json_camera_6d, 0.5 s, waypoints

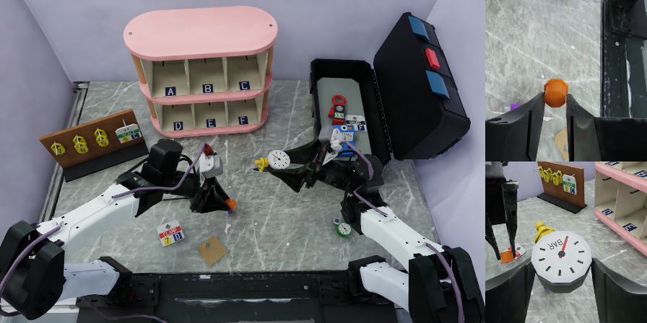R 90 1 848, -92 -39 11, 37 -72 58, 54. L -39 100 872, 93 20 32, 9 70 -70, 19. Camera 961, 2 -52 -85
{"right": {"position": [0.090, 0.001, 0.848], "rotation": [0.147, -0.571, -0.808, 0.373, -0.725, 0.580], "gripper": 0.054}, "left": {"position": [-0.039, 0.100, 0.872], "rotation": [0.368, -0.681, -0.634, 0.091, 0.704, -0.704], "gripper": 0.019}}

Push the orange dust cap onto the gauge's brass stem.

{"right": {"position": [0.090, 0.001, 0.848], "rotation": [0.146, -0.571, -0.808, 0.372, -0.725, 0.580], "gripper": 0.013}, "left": {"position": [-0.017, 0.010, 0.825], "rotation": [-0.212, -0.842, -0.496, 0.230, 0.450, -0.863], "gripper": 0.000}}
